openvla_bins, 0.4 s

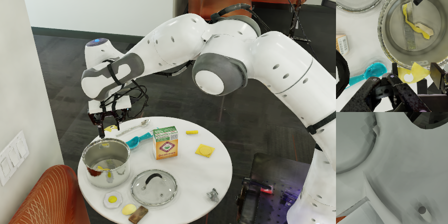R -211 60 1264, 3 81 59, -97 16 -17, 51. Camera 973, 0 -81 -59

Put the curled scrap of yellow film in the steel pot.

117 180 133 128 115 118 33
